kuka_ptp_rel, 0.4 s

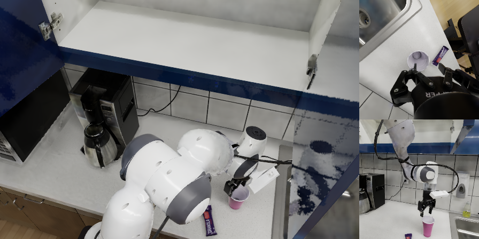R joints -41 16 10 -127 -4 139 -86, 453 -275 164, -8 3 -100, -82 57 8, 75. Camera -174 -223 1270, 63 18 -76, 28 -96 0

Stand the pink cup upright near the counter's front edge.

PTP_REL {A1 0.21, A2 6.22, A3 0.39, A4 8.41, A5 -2.14, A6 -3.29, A7 -4.15}
GRIP(75.5)
